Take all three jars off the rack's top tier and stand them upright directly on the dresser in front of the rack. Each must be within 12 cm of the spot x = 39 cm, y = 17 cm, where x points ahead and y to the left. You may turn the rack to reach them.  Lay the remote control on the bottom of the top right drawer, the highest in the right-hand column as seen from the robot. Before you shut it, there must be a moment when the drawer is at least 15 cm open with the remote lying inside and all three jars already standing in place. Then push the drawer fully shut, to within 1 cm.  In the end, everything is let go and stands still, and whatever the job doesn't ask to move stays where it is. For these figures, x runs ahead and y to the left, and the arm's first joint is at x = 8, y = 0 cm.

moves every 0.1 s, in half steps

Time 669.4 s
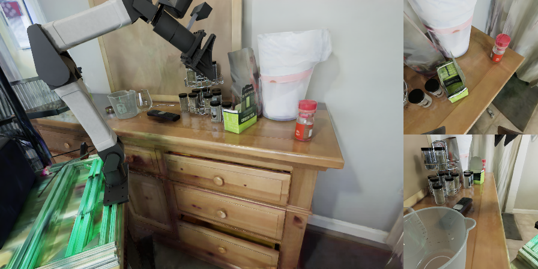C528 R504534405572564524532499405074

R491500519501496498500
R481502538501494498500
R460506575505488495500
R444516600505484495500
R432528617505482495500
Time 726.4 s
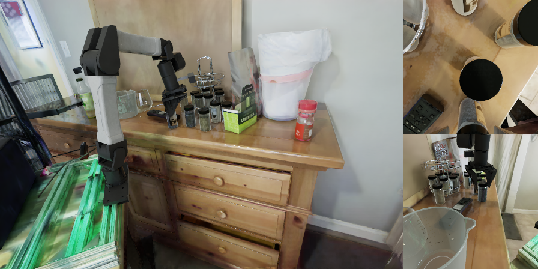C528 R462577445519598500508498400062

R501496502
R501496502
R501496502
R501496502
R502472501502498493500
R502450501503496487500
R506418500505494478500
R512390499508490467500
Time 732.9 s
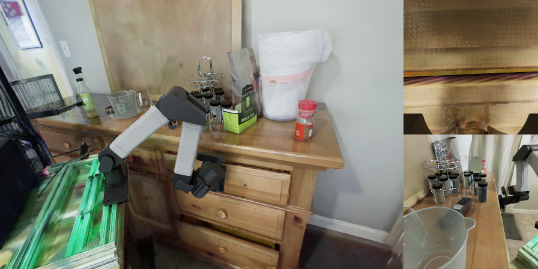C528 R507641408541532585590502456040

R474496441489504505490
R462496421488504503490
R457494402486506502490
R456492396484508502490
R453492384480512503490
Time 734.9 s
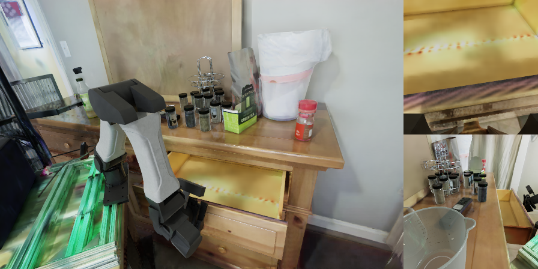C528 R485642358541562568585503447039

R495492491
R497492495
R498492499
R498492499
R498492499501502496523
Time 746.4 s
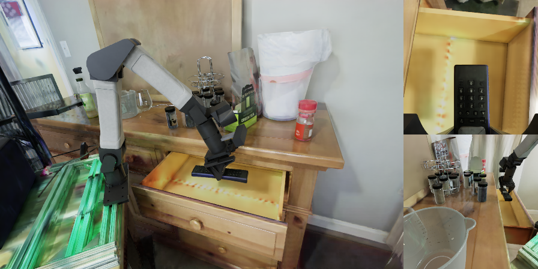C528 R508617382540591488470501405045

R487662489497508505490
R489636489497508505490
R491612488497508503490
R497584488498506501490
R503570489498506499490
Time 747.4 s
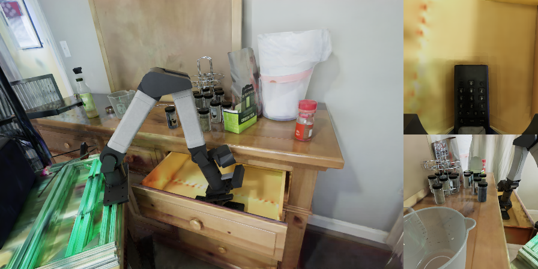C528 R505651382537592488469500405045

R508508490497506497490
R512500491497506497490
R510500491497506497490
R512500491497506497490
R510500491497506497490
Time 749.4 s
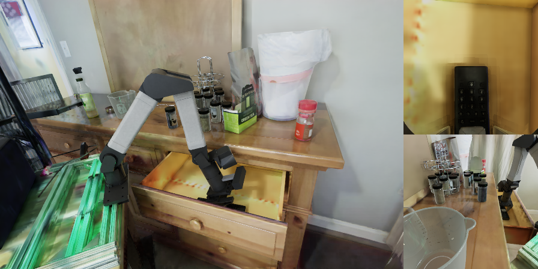C528 R506652380539591486466499406061

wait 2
R496476501500496500500
R496452501499492498500
R498398501498482494500
R505352503499474488500
R513324503500468484500
R511320503500464484500
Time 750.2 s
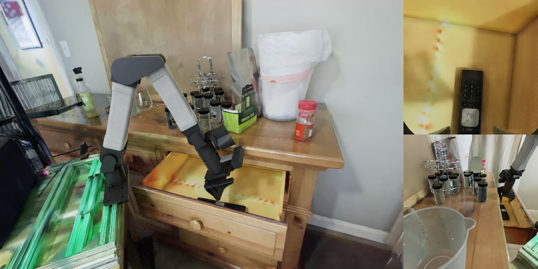C528 R506629380542590488475498403061

R496354476502454483496
R497382451503444479500
R482430408504426476486
R455474386505408478490
R442504377506394478484
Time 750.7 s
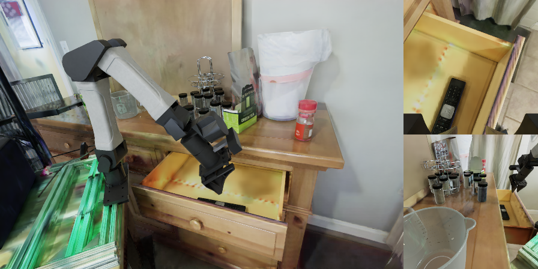C528 R504611360555584504503503400039

R451504385506382469493
R471518415510380460487
R500530430511386447500
R522566465513400439500
R531596494516414436500
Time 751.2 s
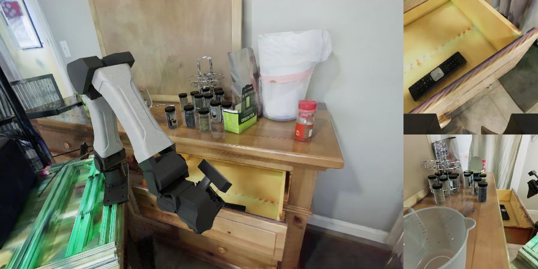C528 R495623340550573547558512419026

R531602523516432444500
R529590532516448450500
R533548531510466460500
R535520530506478467500
R534500534503486474500
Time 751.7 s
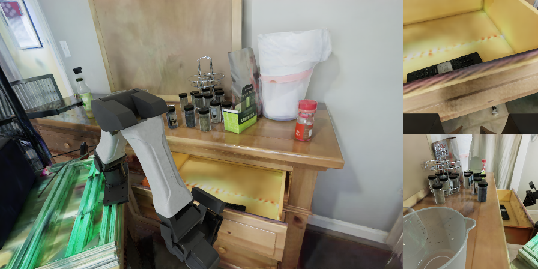C528 R498640345549557566578505438025

R532498543506492482500
R523498554510494489500
R509500564514496496500
R507500575516496500500
R514500583518496499500
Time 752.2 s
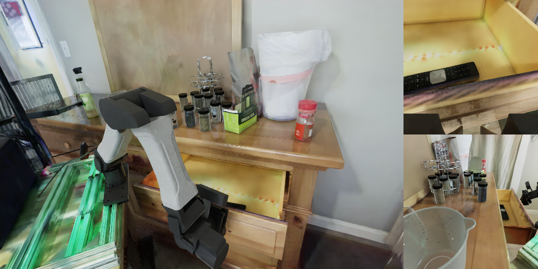C528 R505640350552553567580496440025

R521496608522490498500
R523492624527488499500
R526490636529488501500
R527490642531488500500
R528490644534488503500
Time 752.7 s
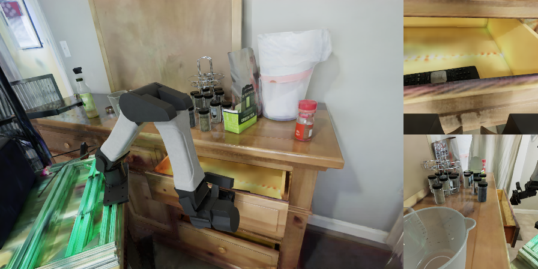C528 R514641369551546573584492446025

R526490644536486505500
R522492637535486507500
R519492632533488508500
R507492606528490511500
R497492583523492517500
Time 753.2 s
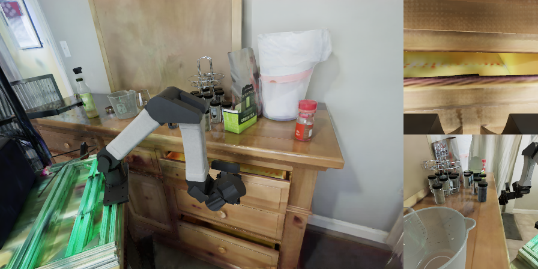C528 R523640391549534580586493450025

R492494562519492516500
R494496553515492510500
R494496555512490507500
R497496557510488508500
R497496557510488506500
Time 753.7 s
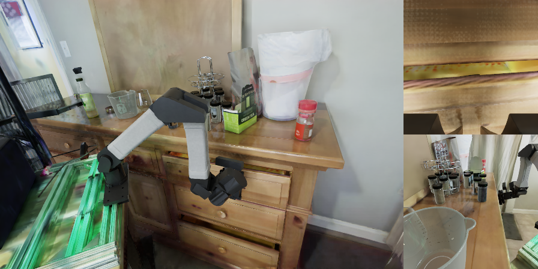C528 R525640396548532581586498449025

R497496557510488506500
R492496548508488506500
R487496539507488504500
R485496531507488504500
R483496529507490504500
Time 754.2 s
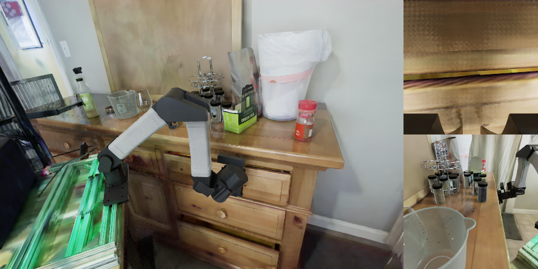C528 R527640399548532582587499450025

R483496529507490504500
R483496529507488504500
R484496527507488502500
R484496525507490502500
R484496525507490502500
R477490506507490502500
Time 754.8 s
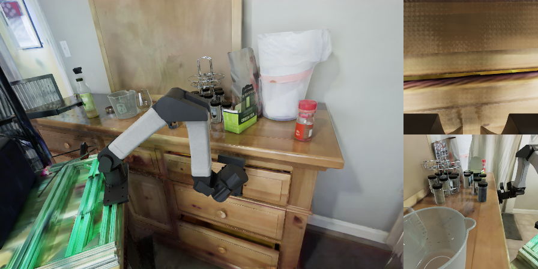C528 R527640400547532582587500450025

R468484488507490502500
R455474456506490500521
R460460420502494491521
R484450407497500480524
R506446422492500469512
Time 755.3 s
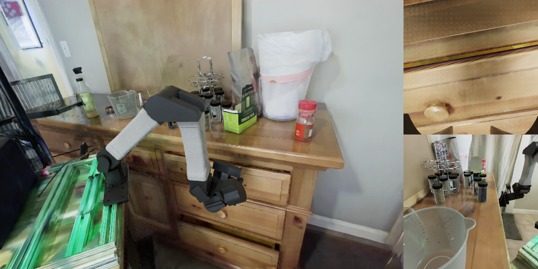C528 R516639392540531586588514454058

R513456455490498470507
R516468473489498476500
R515476477491500482500
R513478478493502488500
R515478477493502488500
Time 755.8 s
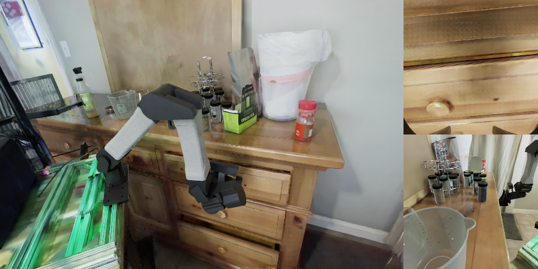C528 R515637390540529587590508456059

R515478477493504489500
R515482479493504489500
R509490485497502495500
R500500494
R497504497
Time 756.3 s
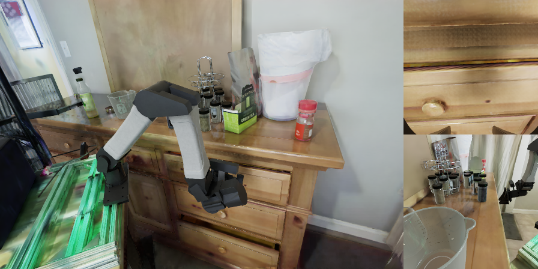C528 R517634388542529586589502455059

hold
hold
hold
hold
hold
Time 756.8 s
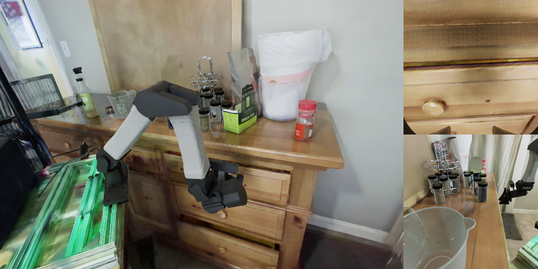C528 R517634388542529586589502455059

hold
hold
hold
hold
hold
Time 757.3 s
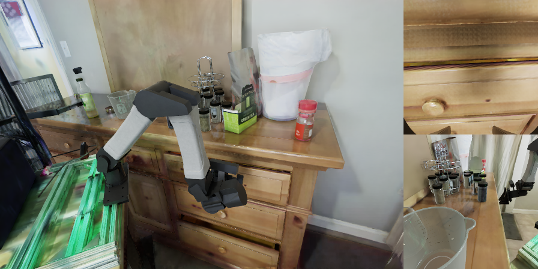C528 R517634388542530586589502455059

hold
hold
hold
hold
hold
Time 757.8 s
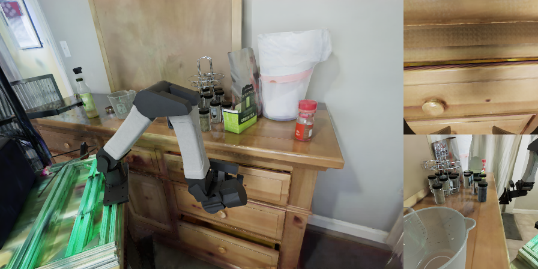C528 R517634388542530586589502455059

done
